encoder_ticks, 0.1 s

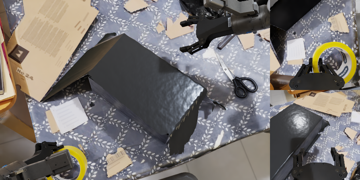R joints 56 52 -55 -69 38 15 63, 535 -218 156, 29 76 -57, 93 -36 -1, 72. L joints -22 84 48 -122 -21 13 -37, 342 192 85, 29 -54 -79, -94 -3 -33, 16. Camera 165 40 959, 31 -10 -95, -30 -95 0
2684,2638,1418,1266,2475,2223,2764,72,1792,3003,2592,665,1805,2192,1629,16

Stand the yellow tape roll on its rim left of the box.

2684,2638,1418,1266,2475,2223,2764,72,1826,3064,2605,654,1837,2059,1729,0
